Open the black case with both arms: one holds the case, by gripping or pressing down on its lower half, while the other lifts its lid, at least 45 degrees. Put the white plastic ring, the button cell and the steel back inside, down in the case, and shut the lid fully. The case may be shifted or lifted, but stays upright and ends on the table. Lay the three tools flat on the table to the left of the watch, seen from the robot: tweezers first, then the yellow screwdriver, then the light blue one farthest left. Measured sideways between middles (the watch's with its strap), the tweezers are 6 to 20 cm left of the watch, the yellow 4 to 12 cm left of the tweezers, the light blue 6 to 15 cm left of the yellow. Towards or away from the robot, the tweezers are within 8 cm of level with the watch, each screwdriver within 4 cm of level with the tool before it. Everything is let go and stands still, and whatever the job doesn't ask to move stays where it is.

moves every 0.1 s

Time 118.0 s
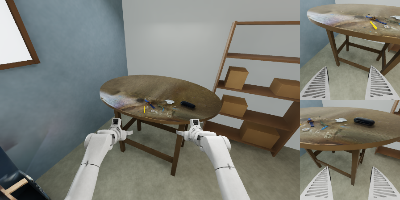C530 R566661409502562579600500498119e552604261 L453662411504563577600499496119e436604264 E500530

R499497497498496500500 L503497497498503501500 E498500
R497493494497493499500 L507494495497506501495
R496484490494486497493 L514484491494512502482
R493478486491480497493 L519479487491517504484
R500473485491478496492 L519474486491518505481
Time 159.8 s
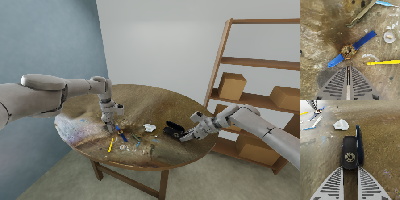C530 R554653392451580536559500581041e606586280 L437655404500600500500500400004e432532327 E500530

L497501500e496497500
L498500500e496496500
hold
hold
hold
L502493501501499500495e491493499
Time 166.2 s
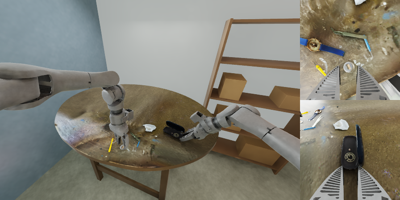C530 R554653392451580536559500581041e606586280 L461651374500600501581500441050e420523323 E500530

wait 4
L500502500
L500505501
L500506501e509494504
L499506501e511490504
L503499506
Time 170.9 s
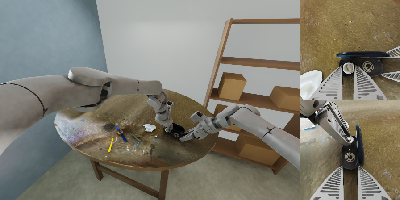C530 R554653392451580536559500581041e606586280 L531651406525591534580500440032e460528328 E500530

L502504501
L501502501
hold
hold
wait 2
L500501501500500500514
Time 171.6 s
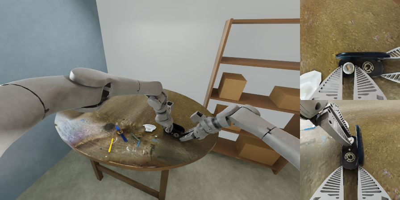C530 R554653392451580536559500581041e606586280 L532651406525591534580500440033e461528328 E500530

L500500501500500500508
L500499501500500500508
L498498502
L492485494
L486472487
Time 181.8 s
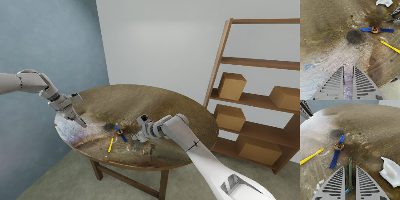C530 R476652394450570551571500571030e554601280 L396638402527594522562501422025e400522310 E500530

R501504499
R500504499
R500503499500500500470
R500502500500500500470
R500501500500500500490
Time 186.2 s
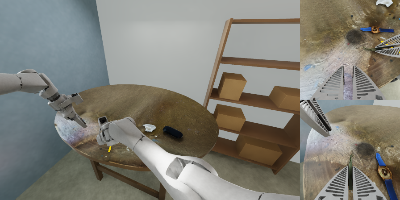C530 R428651390459570558582500558009e520585282 L396638402527594522562501422025e400522310 E500530

R501504500e509502509
R501504500e510502510
R507503507
R503503504
R501504501
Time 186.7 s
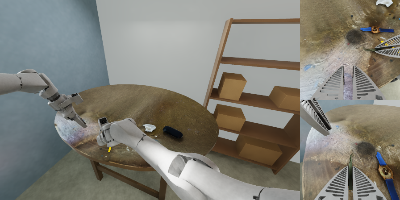C530 R428653390459570558582500558009e522585284 L396638402527594522562501422025e400522310 E500530

R501504500
R501504500e507501508
R501505500e509501510
R500500500
R500500500500500500492
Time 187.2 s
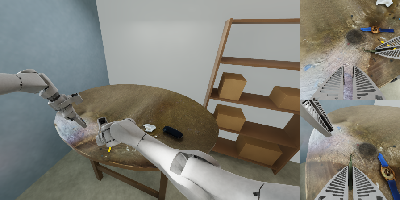C530 R427652389457569558581502558009e524586286 L396638402527594522562501422025e400522310 E500530

R502505500
R501504500
R501502500
R501502500
R501503501
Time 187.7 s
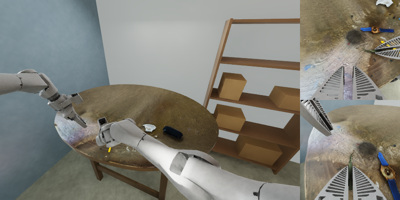C530 R427652389458570558582501558009e524585286 L396638402527594522562501422025e400522310 E500530

R502505501
R502505500e506500507
R502505500e507500508
R500500500500500500493
R500500500500500500492
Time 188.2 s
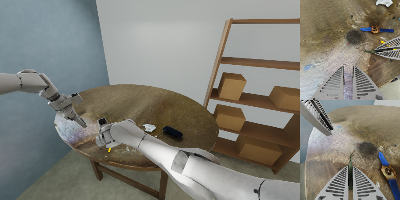C530 R427652389457569558582501558009e526586287 L396638402527594522562501422025e400522310 E500530

R498502497
R498503496
R499503497
R499501498499500500514
R499499498499500500508
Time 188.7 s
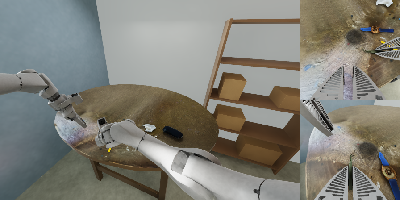C530 R426652389457569558582502558013e526586288 L396638402527594522562501422025e400522310 E500530

R500496498500500500516
R501494499500500500509
R510482499499500499506e511502509 L501501500
R518469499e514502512 L502501499500499500500
R536469503499501498500 L511502495500493500500
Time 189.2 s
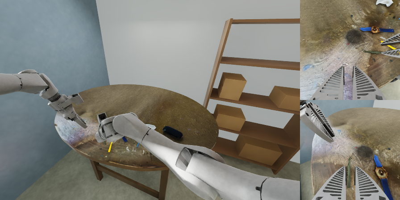C530 R431642388458570558582502557025e530587289 L397639401526594523564501423025e398522308 E500530

R550479501 L520501491501487500500
R564494497498501498500 L535501481501480499500
R573501496497502497500 L545501475501474498500
R578504496497502496500 L550504467500471499500
R576504495497501497500 L552507464500469500500
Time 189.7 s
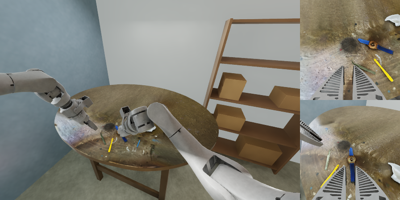C530 R463636388461573556584502555025e546595288 L416639395518592535588501452025e388519295 E500530

R576504495497501497500 L556511460500467500500e489511483
R577504495497502496500 L563512454500463500500e492515489
R576504495497502496500e561502505 L562519453499462500500e497519498
R580502500498502496500 L557526450498462500500e503523508
R583498505499503496500 L542529452496468500500e506522512
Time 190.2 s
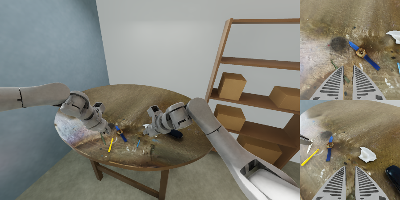C530 R499635386465577554585502552025e571596288 L436643386503590544600500492025e386523293 E500530

R579500499498502496500 L529529458495477500500e507518513
R579502496497502496500e564484493 L515516480497492500500
R580501497497502496500e563479490 L505504497
R579500499498503497500
R575500498498503497500
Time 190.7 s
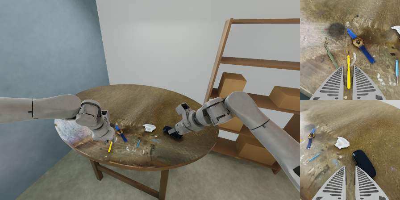C530 R536633385470580552587501549025e598588284 L442649379498591541600500505025e388527296 E500530

R557503496497502497500e544475486
R540504495498501497500e536474489 Le502493504
R522500500 Le502493504
R510499502 L503492509
R502501500 L501499502
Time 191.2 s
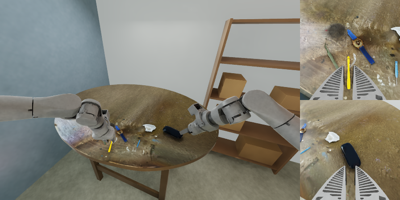C530 R549634384473582551588500548025e610581280 L442648379498591541600500505025e388526297 E500530

L499504497
L500503498
L501499501
hold
hold
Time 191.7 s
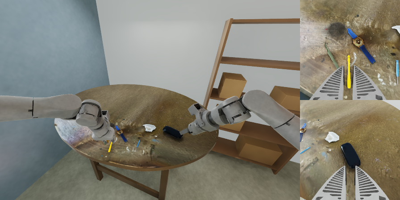C530 R550634384473582551588500548025e610581280 L442649379497591540600501505025e389526297 E500530

L500503499
L500505499
L500506500
L499505500
L499505500
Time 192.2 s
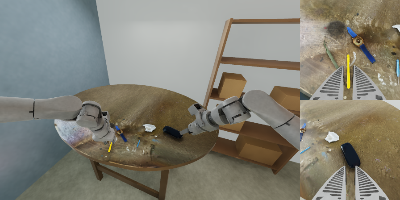C530 R550634384473582551588500548025e610581280 L442650378498592540600500505025e389526298 E500530

L499506500
L499507500e503495505
L499505500e503494505
L500497507
L500500504
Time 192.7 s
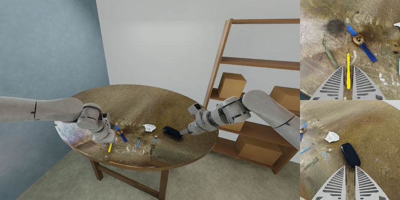C530 R550634384473582551588500548025e610581280 L442653378498592540600500505025e390525299 E500530

L499502501
L499502501
L499503501e503494504
L499504501e504494505
L500500500
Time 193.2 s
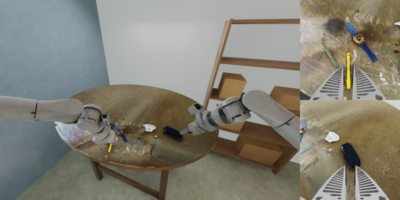C530 R550634384473582551588500548025e610581280 L442653378498591541600500505025e390525300 E500530

L500500500
L498506496
L498503498
L499502499499500500474
L499502500499500500474
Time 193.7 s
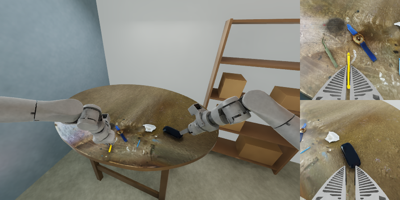C530 R550634384473582551588500548025e610581280 L442653378498592540600500505006e390525300 E500530

L499501500500500501493
L499501499500500501494
L499501499500500500494
hold
hold
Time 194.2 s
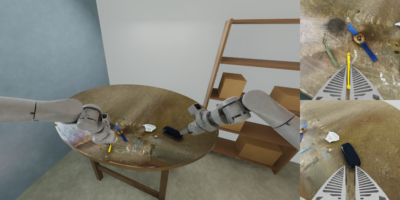C530 R550634384473582551588500548025e610581280 L442653378498592540600500506006e390524299 E500530

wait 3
L499495501
L498488502
L490476506
L483468509500501500494
L467472515
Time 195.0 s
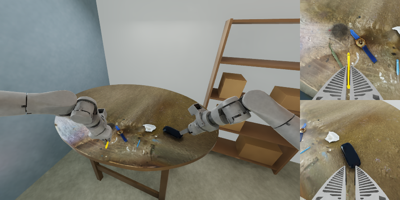C530 R550634384473582551588500548025e610581280 L437645379499592540600500504006e388521295 E500530

L455480521
L446493524501500501494
L445503524
L453514518500500500494
L462520514
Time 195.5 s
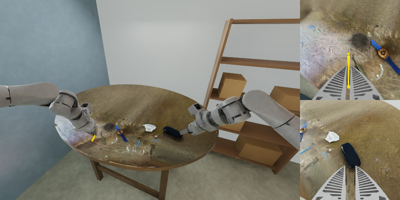C530 R550634384473582551588500548025e610581280 L414645389499591541600500502006e385519291 E500530

L476520508
L486516504499500501494
L494508502
L498503502
L499500502
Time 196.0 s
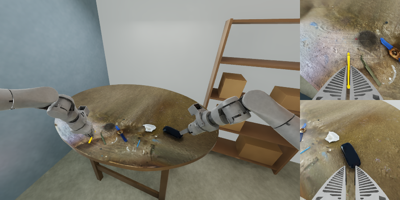C530 R550634384473582551588500548025e610581280 L409650391498592540600501502006e386521294 E500530

L499500502
L499500502
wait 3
L500502501
L500504501
L500506501
L500507500
L500506500
L499506500501500499494
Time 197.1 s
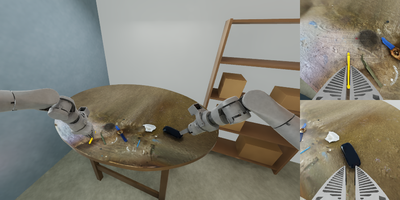C530 R550634384473582551588500548025e610581280 L409652391499591541600500502006e387522294 E500530

L499505500
L500504499
L502503499
L501504499
L501504499e503497505
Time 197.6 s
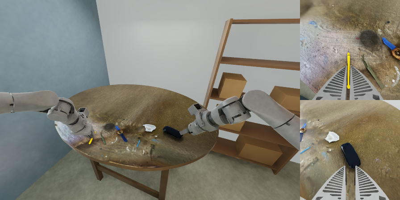C530 R550634384473582551588500548025e610581280 L409652392499591542600500503006e386522294 E500530

L500500500
L500500500500500500494
hold
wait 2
L500498501500500500514
L500497501500500500510
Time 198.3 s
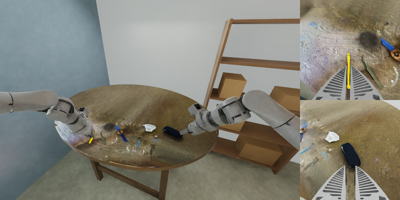C530 R550634384473582551588500548025e610581280 L409652392500591542600499503011e386522293 E500530

L500494500500500500518
L501493499500500500510
L514482498500501500506
L527471496499503500500
L549477494499505500500
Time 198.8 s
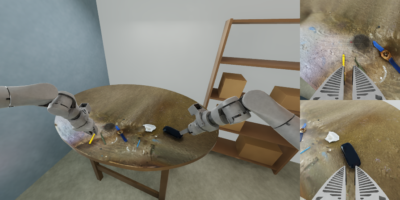C530 R550634384473582551588500548025e610581280 L416644390500591542600500500024e386520292 E500530

L564490492499506500500
L574498490500507500500
L576501490500507500500
L577502488499507499500
L577502488499507500500
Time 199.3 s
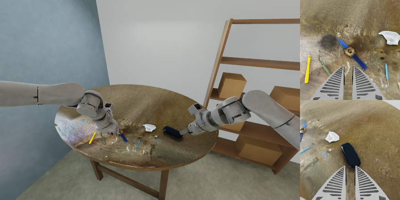C530 R550634384473582551588500548025e610581280 L451642386504591542599501490024e393519303 E500530

L574504488499507500500
L573507487499507500500
L560515489499506500500
L551522490498505500500
L531522493498503500500
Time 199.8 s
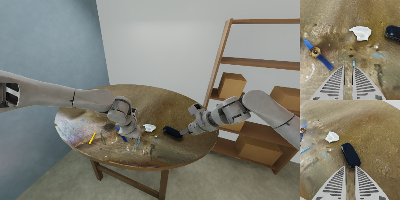C530 R550634384473582551588500548025e610581280 L480647381508591541598501480024e407523316 E500530

L519517495
L508510498
L502505500e505497504
L499502501e503496502
L501498503
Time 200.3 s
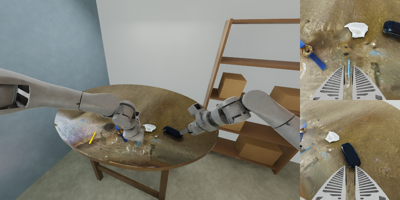C530 R550634384473582551588500548025e610581280 L483650380508591540598501479024e411524319 E500530

hold
hold
hold
hold
L500502501
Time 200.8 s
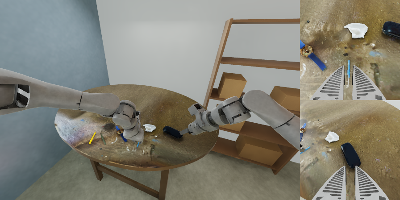C530 R550634384473582551588500548025e610581280 L483650381508591540598500480024e411524319 E500530

L500504502500501500500
L501505503
L500505503e507493505
L500506501e508491505
L502500505
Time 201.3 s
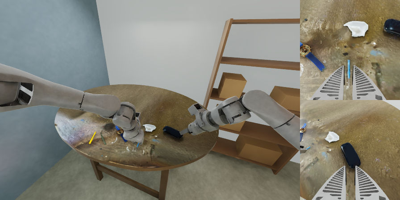C530 R550634384473582551588500548025e610581280 L483653381508591540598500479024e414523320 E500530

L501502504
L500504501
L500504501
L500504501e507492504
L500503501e508490504
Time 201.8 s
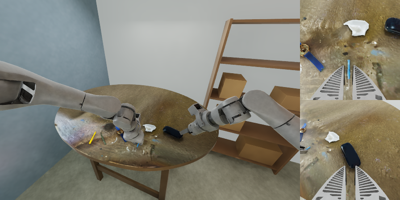C530 R550634384473582551588500548025e610581280 L483654381508592539598500479024e415522321 E500530

L500500500
L500500500
hold
hold
L500500500500500500475
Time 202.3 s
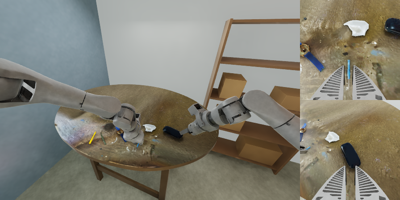C530 R550634384473582551588500548025e610581280 L483654381508591540598500479015e416521321 E500530

L500500500500500500475
L500500501500500500493
L500500501500500500495
L500501501500500500495
L500501501500500500495
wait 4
L498493501
L497486501
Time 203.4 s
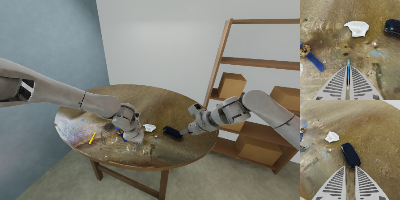C530 R550634384473582551588500548025e610581280 L483652381509591540598500479005e415519320 E500530

L489474502499499500495
L481467502
L465471507500497501495e479475483
L452479509500496501495e475480479
L440487511500496499495
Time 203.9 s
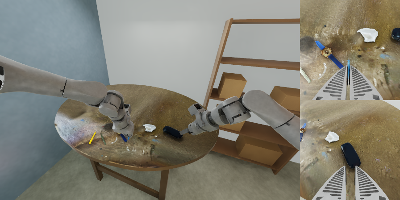C530 R550634384473582551588500548025e610581280 L467641383506592540598501483005e405511312 E500530

L431494512500495499495
L425499513500494500495
L427499513500494500495
L426499512500494500495
L426499512500495500495e479508476
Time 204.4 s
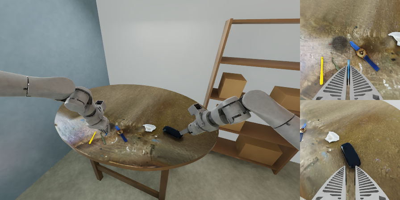C530 R550634384473582551588500548025e610581280 L432639391503591541600501491005e392511300 E500530

L426499511499495500495e483509479
L425505505498494500495
L429508505498494500495
L433508508499494500495
L444516506499495500495
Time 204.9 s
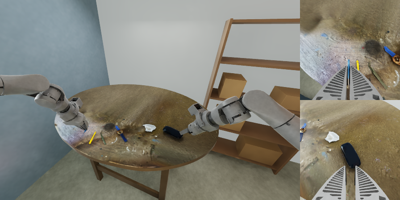C530 R550634384473582551588500548025e610581280 L397641396500591541600501500005e388514294 E500530

L455524503499497500495
L472523501
L484518500499498500495
L494511500
L499506499
